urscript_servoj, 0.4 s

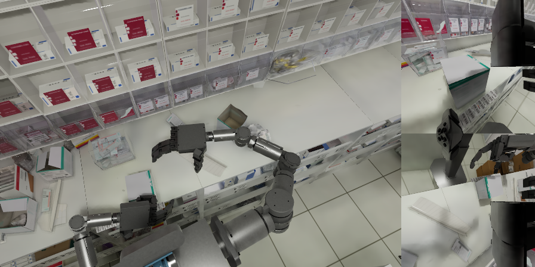R joints 163 -42 17 85 -26 32 -76, 395 -226 290, -11 8 -99, -92 -38 7, 162, tips -101 2 163, -212 -170 119, -192 -197 120, -51 -80 42, -35 -101 40. L joints -106 -104 -89 86 -61 -105 -38, 350 38 120, 79 -11 -60, 8 -96 28, 168, tips -105 4 160, -204 186 112, -182 211 113, -47 84 41, -29 104 41. Camera -79 -64 1305, 48 -24 -85, -45 -89 0
servoj([2.8415, -0.7358, 0.2960, 1.4851, -0.4523, 0.5533, -1.3311]) # right
rq_move(0) # right
set_thumb([-0.101, 0.002, 0.163]) # right
set_index([-0.212, -0.170, 0.119]) # right
set_middle([-0.192, -0.197, 0.120]) # right
set_ring([-0.051, -0.080, 0.042]) # right
set_little([-0.035, -0.101, 0.040]) # right
servoj([-1.8510, -1.8147, -1.5457, 1.4925, -1.0617, -1.8377, -0.6666]) # left
rq_move(0) # left
set_thumb([-0.105, 0.004, 0.160]) # left
set_index([-0.204, 0.186, 0.112]) # left
set_middle([-0.182, 0.211, 0.113]) # left
set_ring([-0.047, 0.084, 0.041]) # left
set_little([-0.029, 0.104, 0.041]) # left

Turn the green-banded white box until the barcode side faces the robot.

servoj([2.8563, -0.7362, 0.2886, 1.4843, -0.4535, 0.5560, -1.3170]) # right
rq_move(1) # right
servoj([-1.9075, -1.8024, -1.5717, 1.3897, -1.0607, -1.8352, -0.6132]) # left
rq_move(9) # left
set_thumb([-0.106, 0.006, 0.160]) # left
set_index([-0.200, 0.183, 0.117]) # left
set_middle([-0.178, 0.208, 0.117]) # left
set_little([-0.029, 0.104, 0.040]) # left
